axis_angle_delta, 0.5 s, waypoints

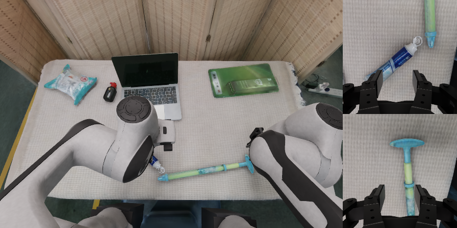R 296 -279 177, -4 12 -99, -99 -13 2, 42. L 286 97 197, -1 1 -100, -99 -11 1, 41. Camera 137 6 855, 40 3 -92, 6 -100 -1

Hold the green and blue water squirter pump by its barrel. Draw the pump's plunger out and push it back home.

right position: -2.0 -2.4 -9.5; rotation: 0.81 0.02 0.58 8.4; gripper: 4.2
left position: -3.9 -15.4 -9.0; rotation: -0.13 -0.11 0.99 5.1; gripper: 4.2
